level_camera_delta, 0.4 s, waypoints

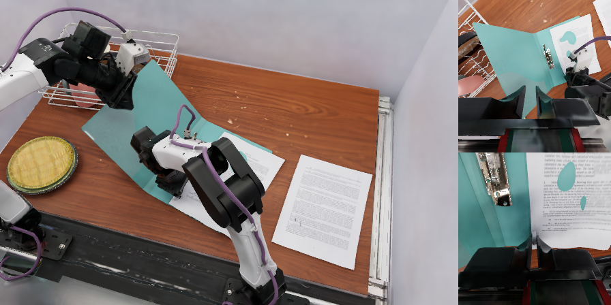R -140 921 517, 18 93 31, 87 0 -50, 8. L -256 714 661, 48 78 39, 63 0 -78, 22. Camera 945, 0 82 58, 100 0 0

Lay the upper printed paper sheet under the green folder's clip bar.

R495493506503500496492 L500500500500500500501
